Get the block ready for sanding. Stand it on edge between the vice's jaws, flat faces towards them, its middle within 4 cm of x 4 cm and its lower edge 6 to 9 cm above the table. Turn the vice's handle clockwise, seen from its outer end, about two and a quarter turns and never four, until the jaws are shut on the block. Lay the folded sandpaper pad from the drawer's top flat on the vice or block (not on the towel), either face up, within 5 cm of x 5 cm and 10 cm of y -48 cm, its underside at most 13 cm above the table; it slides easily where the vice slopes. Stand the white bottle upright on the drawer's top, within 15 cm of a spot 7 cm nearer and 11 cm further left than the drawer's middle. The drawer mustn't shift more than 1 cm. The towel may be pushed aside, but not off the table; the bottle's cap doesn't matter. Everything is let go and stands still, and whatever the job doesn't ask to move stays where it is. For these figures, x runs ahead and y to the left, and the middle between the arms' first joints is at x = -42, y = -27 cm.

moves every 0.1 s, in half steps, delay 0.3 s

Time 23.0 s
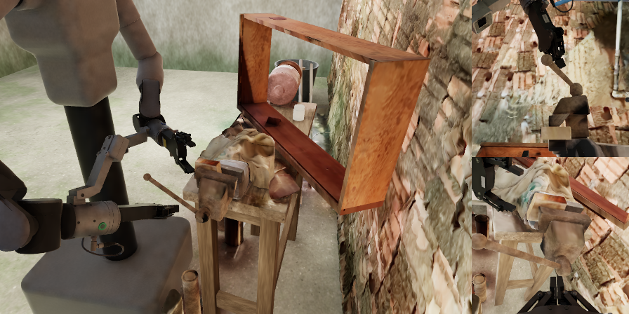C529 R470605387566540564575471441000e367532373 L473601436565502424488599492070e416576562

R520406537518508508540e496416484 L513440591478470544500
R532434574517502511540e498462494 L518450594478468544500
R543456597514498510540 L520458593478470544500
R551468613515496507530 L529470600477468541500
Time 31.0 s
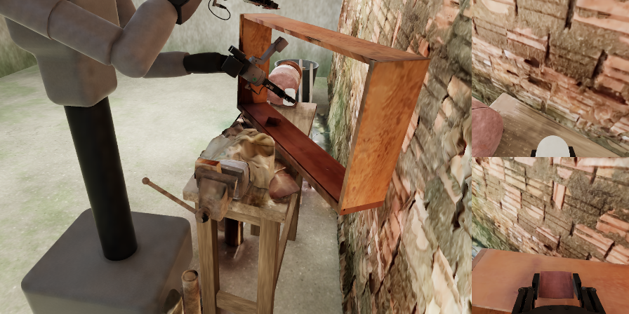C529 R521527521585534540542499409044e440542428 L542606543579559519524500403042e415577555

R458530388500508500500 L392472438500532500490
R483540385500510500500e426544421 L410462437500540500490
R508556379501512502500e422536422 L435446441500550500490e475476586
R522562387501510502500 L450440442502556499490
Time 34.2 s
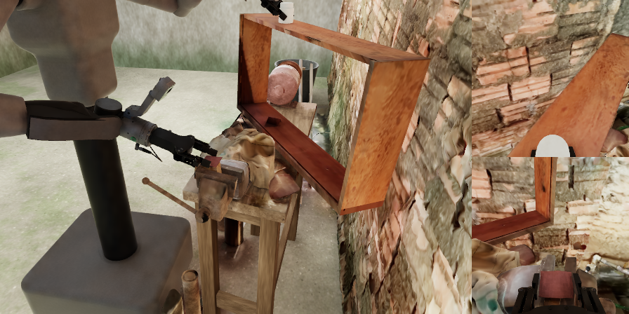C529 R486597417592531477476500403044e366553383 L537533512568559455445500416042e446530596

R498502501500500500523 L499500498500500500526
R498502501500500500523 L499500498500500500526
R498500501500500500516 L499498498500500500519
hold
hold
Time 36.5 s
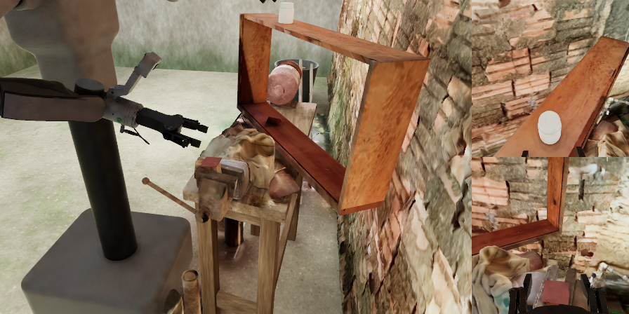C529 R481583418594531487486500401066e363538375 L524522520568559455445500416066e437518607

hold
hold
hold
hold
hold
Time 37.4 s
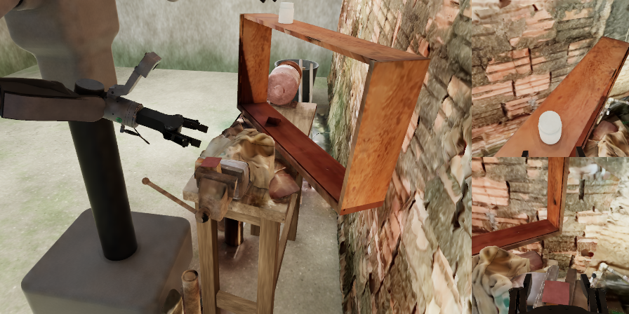C529 R481583418594531487486500401066e363538375 L524522520568559456445500416066e437518607

hold
hold
hold
hold
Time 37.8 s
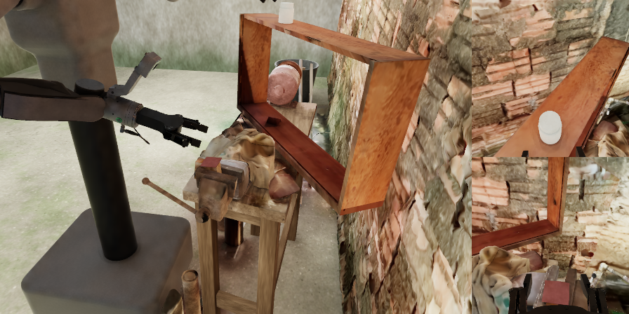C529 R481583418594531487486500401066e363538375 L524522520568559456445500416066e437518607

done
